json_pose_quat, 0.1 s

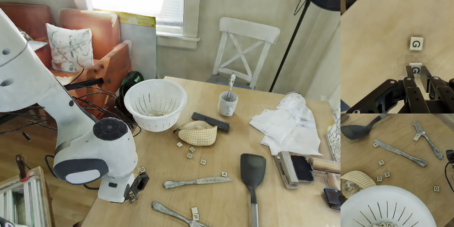R 356 -29 31, 0 -1 -100, 100 6 0, 17. Camera 322 -340 686, 37 62 -69, 86 -51 -1
{"arm": {"position": [0.356, -0.029, 0.031], "rotation": [0.001, 0.684, 0.729, -0.003], "gripper": 0.017}}

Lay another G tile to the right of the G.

{"arm": {"position": [0.355, -0.025, 0.017], "rotation": [0.000, 0.707, 0.707, 0.000], "gripper": 0.000}}
